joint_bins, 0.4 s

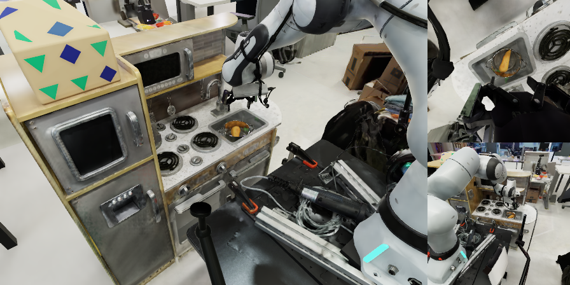R joints -15 61 0 -81 -3 151 12, 715 -185 166, 12 -5 -99, 41 91 1, 84. Camera 2 465 798, 61 -44 -65, -59 -81 0

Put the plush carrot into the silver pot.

128 128 127 128 129 128 128 255
